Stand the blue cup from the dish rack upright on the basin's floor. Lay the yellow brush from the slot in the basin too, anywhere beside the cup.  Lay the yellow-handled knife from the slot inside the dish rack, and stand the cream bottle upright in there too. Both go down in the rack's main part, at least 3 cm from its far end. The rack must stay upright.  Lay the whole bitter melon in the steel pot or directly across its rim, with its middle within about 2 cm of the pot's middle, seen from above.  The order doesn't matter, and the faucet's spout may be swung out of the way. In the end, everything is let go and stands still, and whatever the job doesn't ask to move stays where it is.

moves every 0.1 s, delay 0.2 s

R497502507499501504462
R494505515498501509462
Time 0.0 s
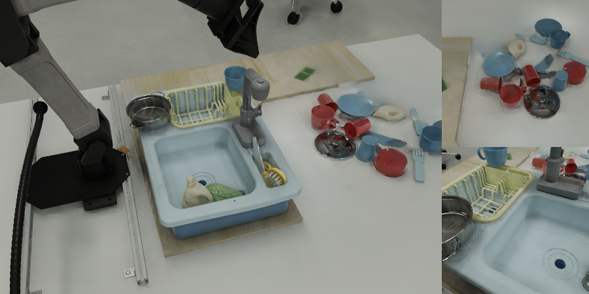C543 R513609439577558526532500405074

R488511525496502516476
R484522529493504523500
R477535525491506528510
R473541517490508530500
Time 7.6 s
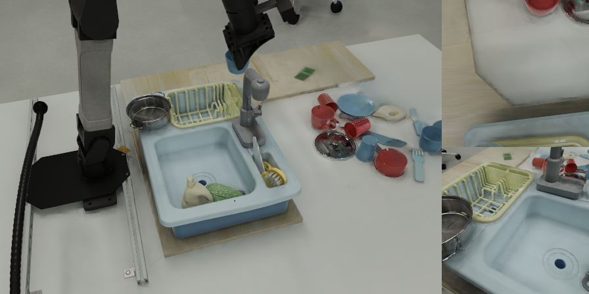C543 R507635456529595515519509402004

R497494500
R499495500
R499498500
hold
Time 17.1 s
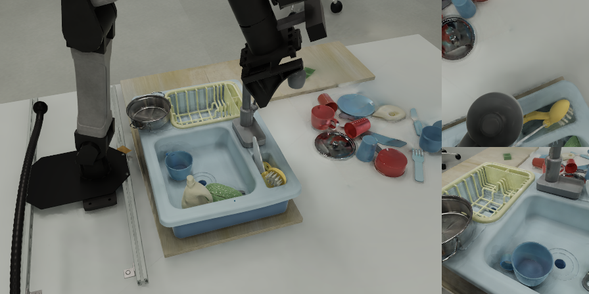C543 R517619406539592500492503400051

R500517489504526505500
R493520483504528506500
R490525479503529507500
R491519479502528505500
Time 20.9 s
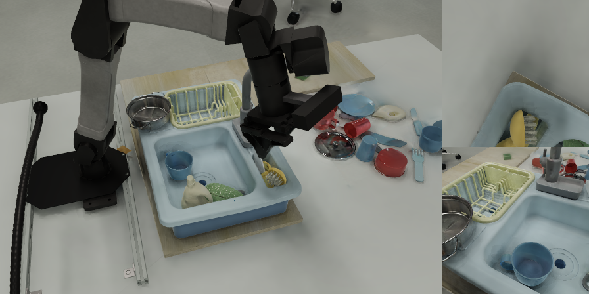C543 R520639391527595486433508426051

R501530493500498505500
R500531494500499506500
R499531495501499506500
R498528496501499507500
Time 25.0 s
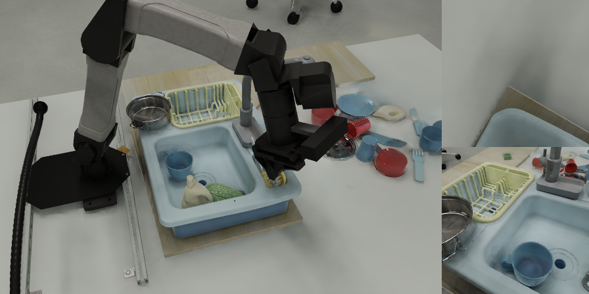C543 R524652388525596485434506425025

R500499500500500500486
R500499500500500500492
R500499500500500500492
R500499500500500500492
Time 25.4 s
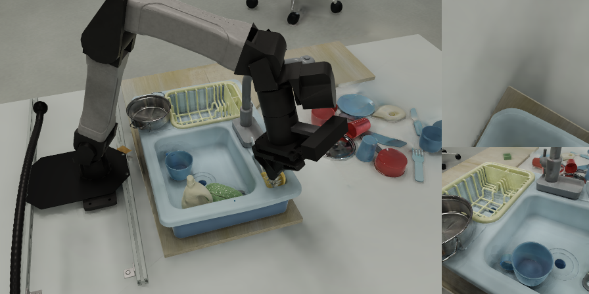C543 R524652388525596485434506425023

hold
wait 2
R500486499
R500474498
R500464498502502500490
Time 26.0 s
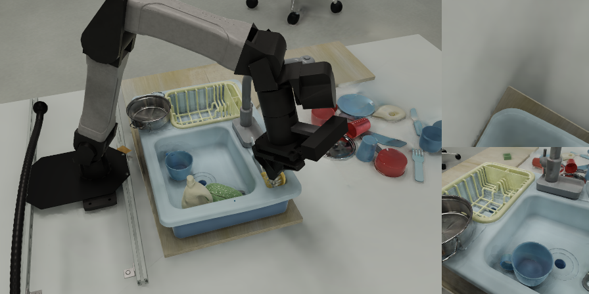C543 R524652388525596485434506425023

R496463498505503502490
R490467500512506505490
R483473503519508510490
R468493510520508515490
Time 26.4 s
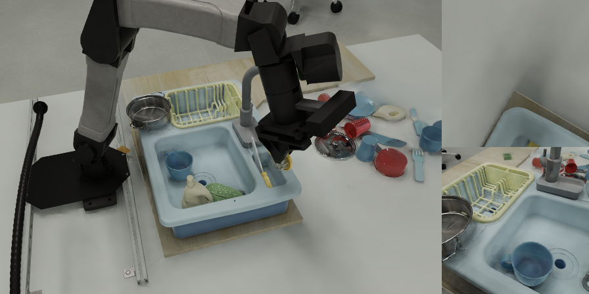C543 R526637386530594485434510425023

R455510517519506518490
R451518522516503519490
R451517522512502516490
R454513519507502511490
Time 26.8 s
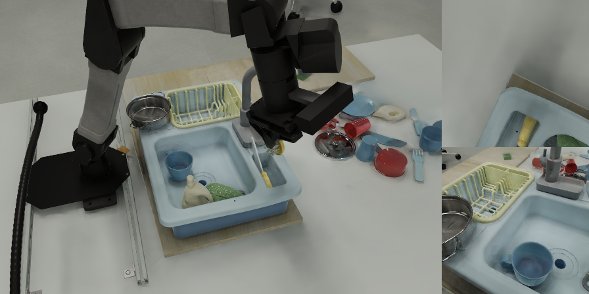C543 R519631387523597497429515432023

R453514518505501509490
R466511512504501507490
R475521510503502507490
R480532508502503509490
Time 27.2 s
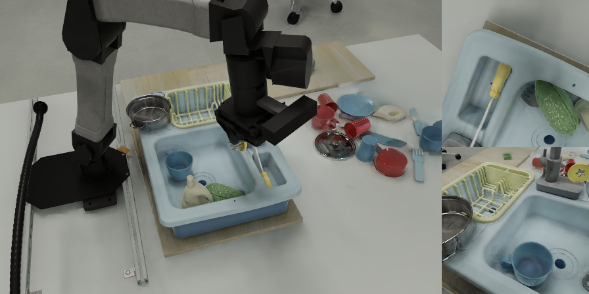C543 R503634393511599505427512433023

R476542510502504511490
R486532507501504507490
R493532504499504505490
R500532503498504503490
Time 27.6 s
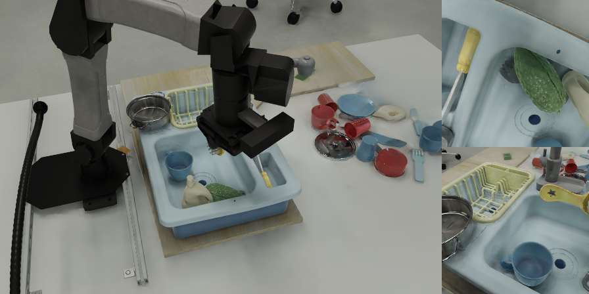C543 R494640397503600508425507434023

R499535504498503504490
R499532503498503504490
R501529500498503503490
R502527499498503503490
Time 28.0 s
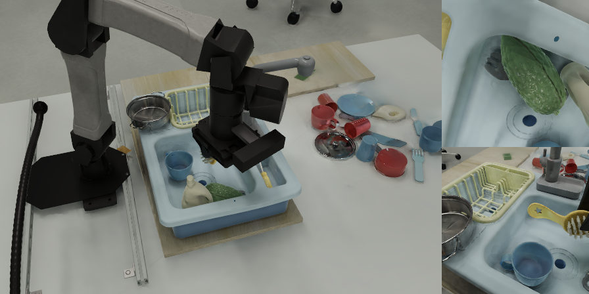C543 R491649399497600509423504436023

R502525499499502503490
R502523500499502503490
R501522500499501503490
R500523500499501504490
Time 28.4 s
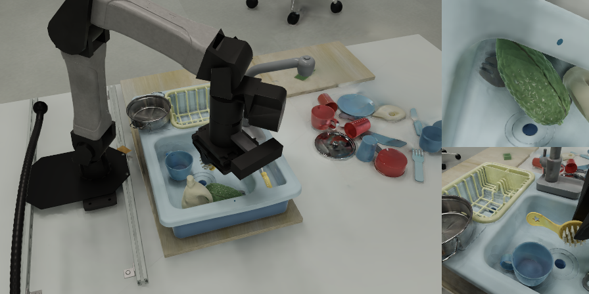C543 R490654399496600508422503437023

R500524500499501504490
R500524500499501504490
R499523500500501504490
R499520500500501504490
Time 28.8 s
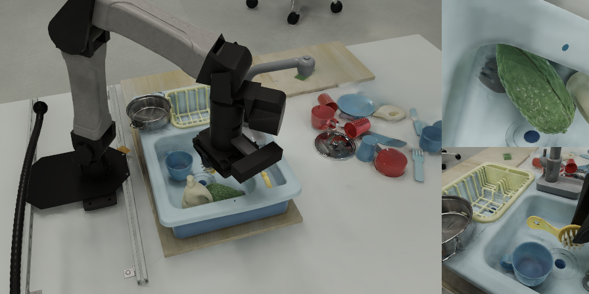C543 R491656399497600508422503437023

R499517500500501504490
R499515500500501504490
R498515500500501504490
R498515500500501505490
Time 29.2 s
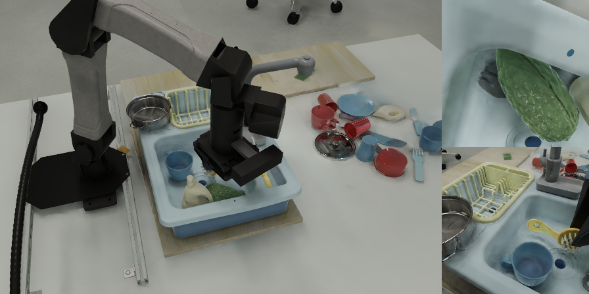C543 R491658399497600508422503437023

R497513500500501504490
R499508500
R500502500
hold
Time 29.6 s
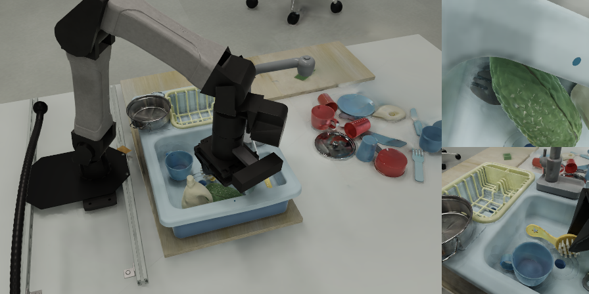C543 R491661399494599508422500438023

hold
hold
R500499500500500500514
R500499500500500500510
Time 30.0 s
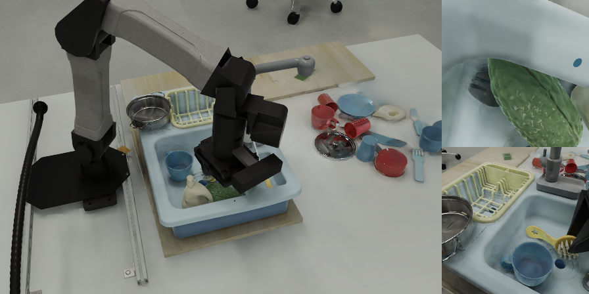C543 R490662399493599508421500438023

R500499500500500500508
hold
hold
hold
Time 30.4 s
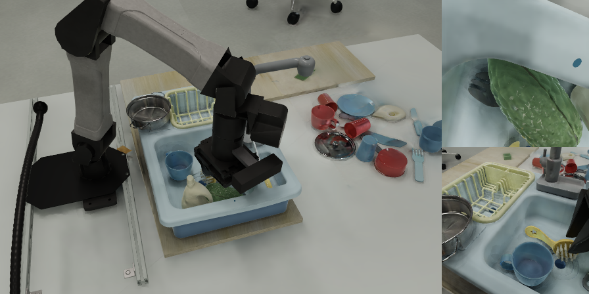C543 R490662399493599508421500438028

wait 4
R500487500
R500476500
R502457500500500499500
R501444501499500498500
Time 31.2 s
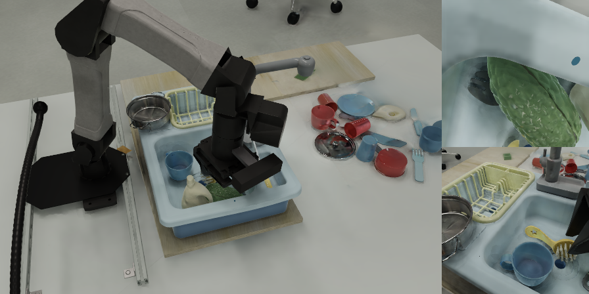C543 R490661399493599508421499438032

R507443504500503498500
R511447508502506498500
R519461512504512498500
R522477513506515500500
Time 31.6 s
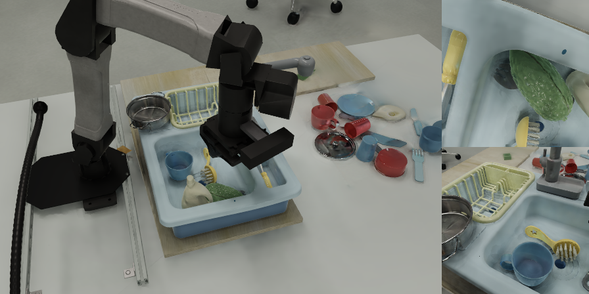C543 R495648398497600507421502439032

R518492513507514502500
R518497512507513501500
R517496510506511500500
R519494509505510498500
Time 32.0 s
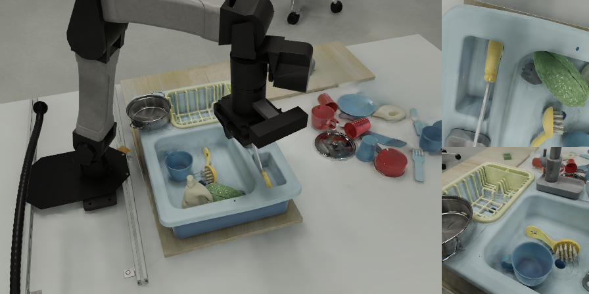C543 R503637400503600507415506448032

R517495508504509498500
R514497507504507499500
R510498506503505499500
R509498505503504499500
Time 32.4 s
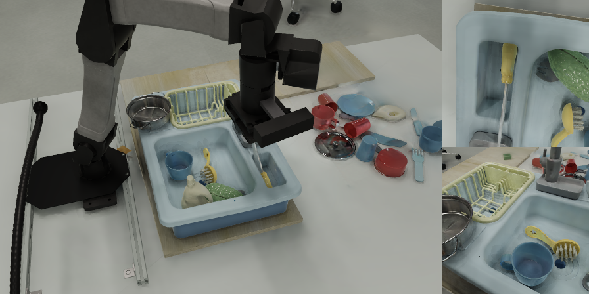C543 R509636402505599510410509457032

R509498505503504499500
R511497505503504499500
R512498505503504499500
R509498505503503499500
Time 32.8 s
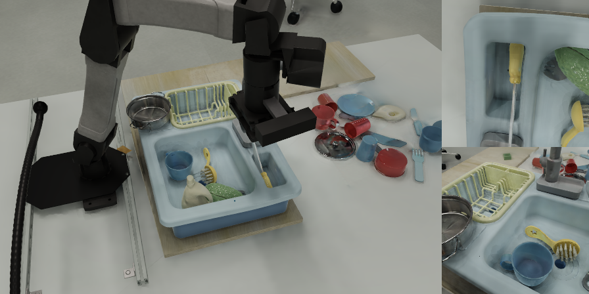C543 R511636403507599511408510461032

R505499504503502500500
R503499503
R502499502
R501499502
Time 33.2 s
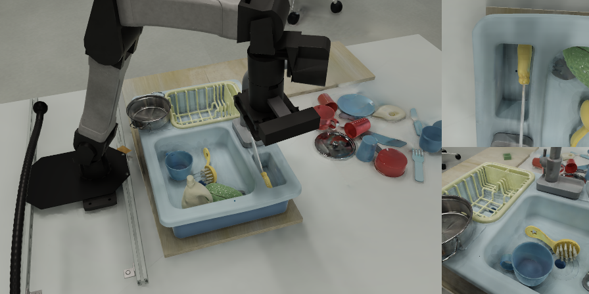C543 R513636404508599512407511464032

R501499502
R501500502
hold
hold
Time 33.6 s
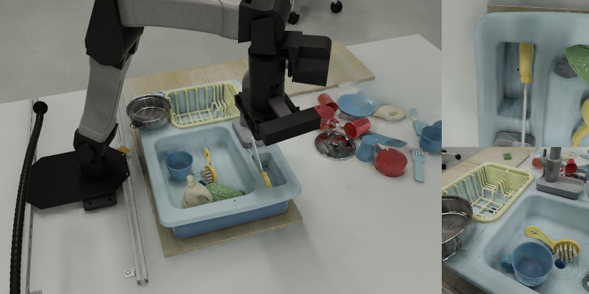C543 R514635404508599513407512464032

hold
hold
R500512498504499502500
R500523496508498505500
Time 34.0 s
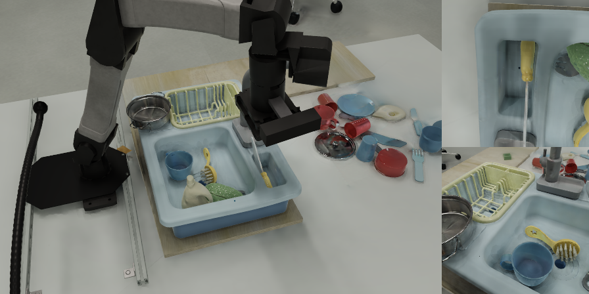C543 R514635404508599514407512465032

R500531495511496507500
R499534494512495508500
R498527497510495505500
R498520500507495503500
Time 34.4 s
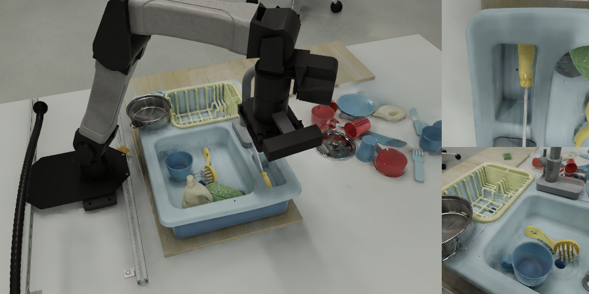C543 R514641404502598521407509465032

R497515502504496502500
R499515502503497502500
R498513500502498501500
R499514501501498502500
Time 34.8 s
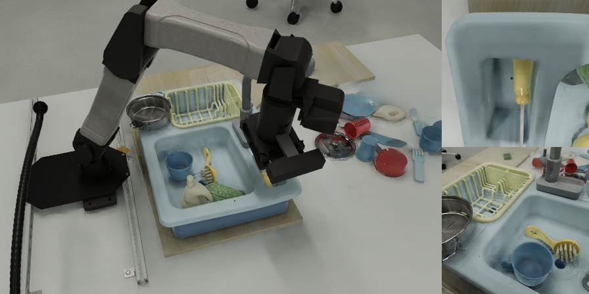C543 R514646404496596528407507464032

R498513501
R499514501501498502500
R498515501501498502500
R499514501
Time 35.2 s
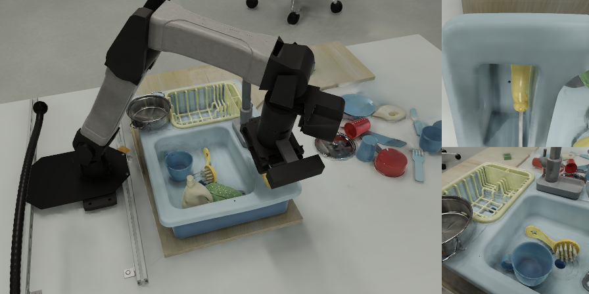C543 R513649404495595529407506464032

R499511501
R499508501
R499506501
R499506500
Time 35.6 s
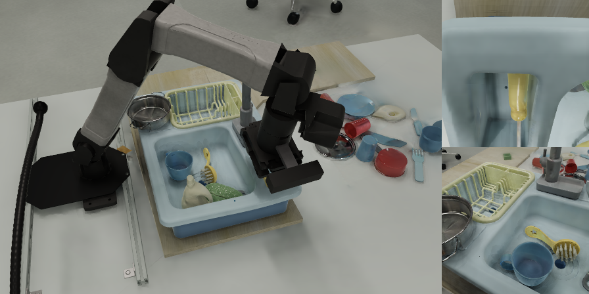C543 R513651405493595530407504464032

R499506501
R499506501
R499504500
R500502500
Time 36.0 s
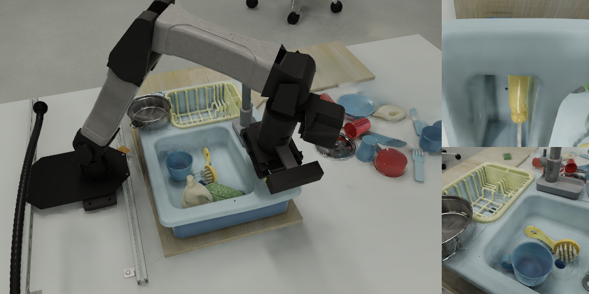C543 R513652405493595530407504464032

hold
hold
hold
hold
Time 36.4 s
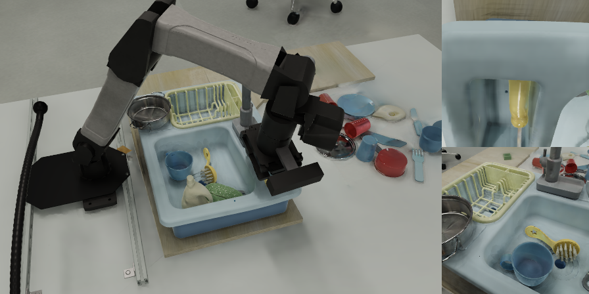C543 R513653405493595530407505463032

hold
R499500500500501501468
R499500500500501501468
R499500500500500501482
hold
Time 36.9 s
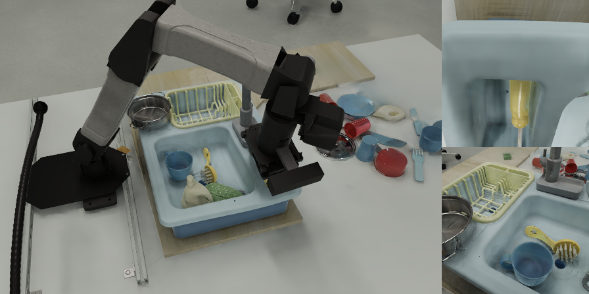C543 R513653405493595530407505462011

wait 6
R499489503499501498499
R498478506498501496499
R498467506494501493499
R497457507489501490499
R497454506488501489499
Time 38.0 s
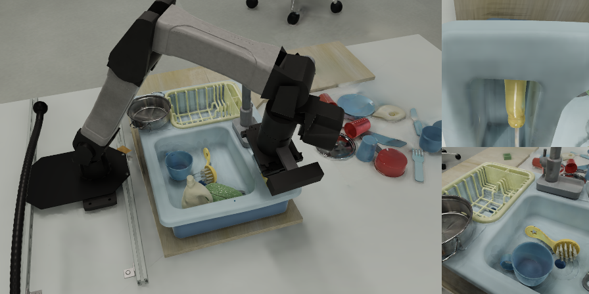C543 R513652405493595529407504462002

R498456501487502489499
R500469496491503491499
R500481494494503494499
R500488495496503496499
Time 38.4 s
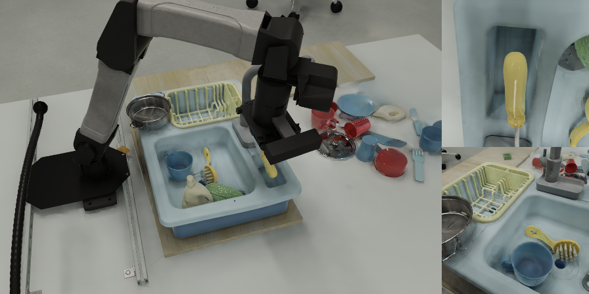C543 R512643408498598521409507460002

R500488495497503496499
R500488496497502496499
R500488496497502496499
R501488497498502496499
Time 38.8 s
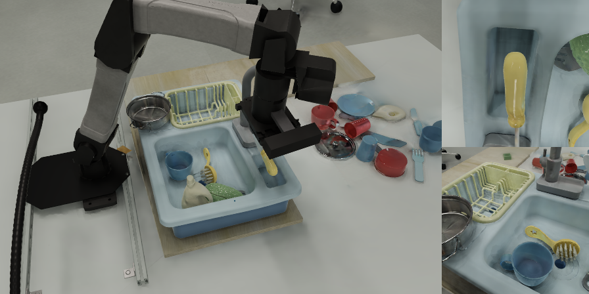C543 R512642408499598519408506460002

R501489498498501496499
R501493498499501497499
R501498499
hold
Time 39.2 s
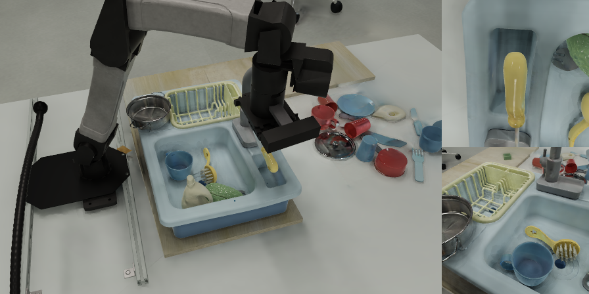C543 R512639407502599517408508461002

R501502499
R501502499
R501502499
R501502500
R501502500
R501502500
R501502500
R501502500
R501502500
R501502500
R501502500
R501502500
R501502500
R501502500
R488500497497496499499
R476498494493492498499
R461497497489486497499
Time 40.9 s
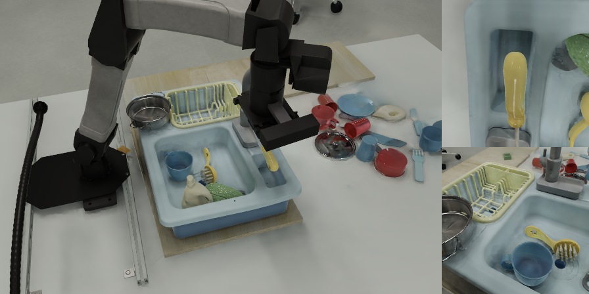C543 R512638407503599516408509462002

R453491501486481495499
R465489502488484494499
R469492509489481494499
R470498514489479495499
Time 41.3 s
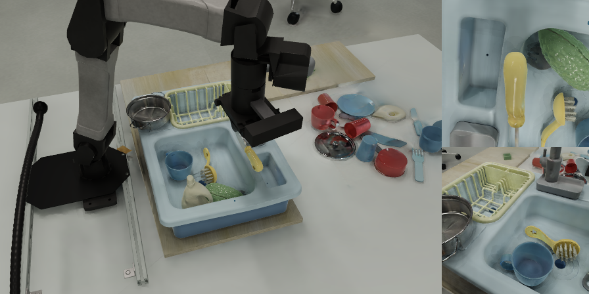C543 R501638406502600509413506452002

R465503522488476497499
R465501526489474496499
R472500525491474494499
R478502523493474495499
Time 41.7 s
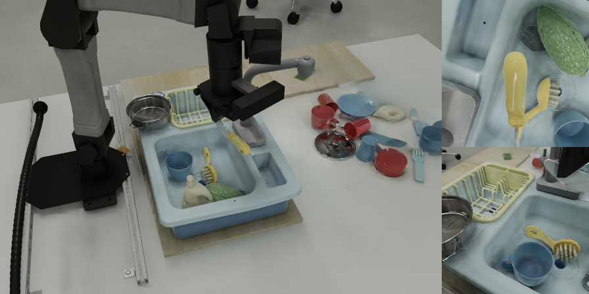C543 R492638412505600500425504434002

R482504523494474495499
R484505525495473495499
R484505527496473495499
R484504527496473495499
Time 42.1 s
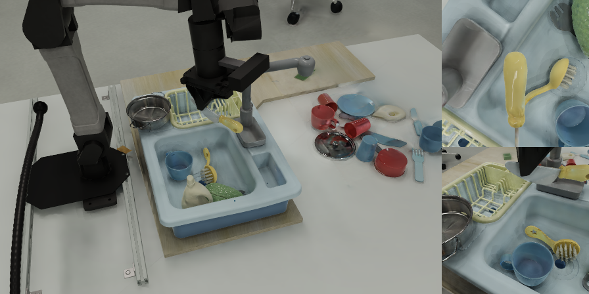C543 R485638422510599497447502415002

R485506527496473495499
R485508526496473495499
R487514523497475495499
R488519521497476495499
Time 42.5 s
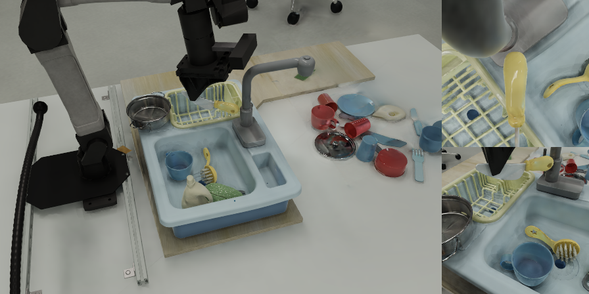C543 R481640432514599497473501404002

R493529514498482496499
R497534509499487496499
R501534505500492496499
R503527504501494495499
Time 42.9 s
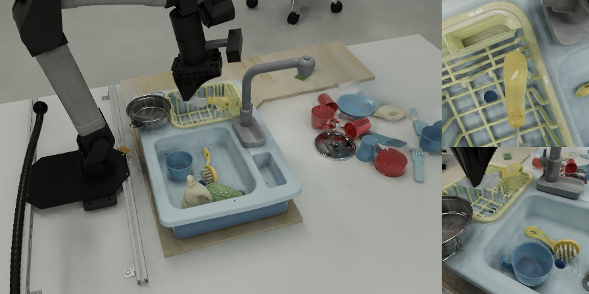C543 R477647440515599498496499400002

R505521504501495495499
R505518504501495495499
R503517503500496496499
R501516502500496498499
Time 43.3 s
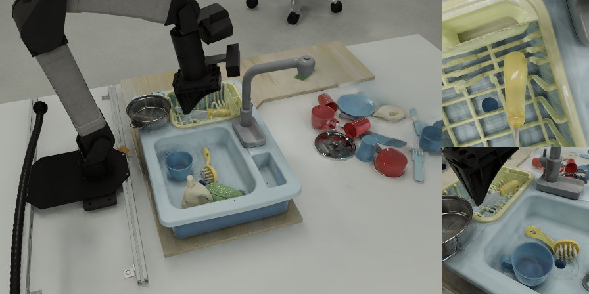C543 R477656440517599499500499400002

R499512500500497499499
R499511499
R497512499
R496513499
